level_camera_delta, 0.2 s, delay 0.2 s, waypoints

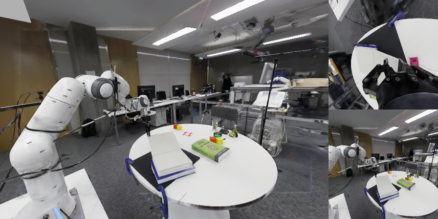R -150 417 928, 12 92 -38, -30 40 86, 40. Camera 587, -1 21 98, 100 5 0

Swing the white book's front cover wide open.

R508542516484500494499
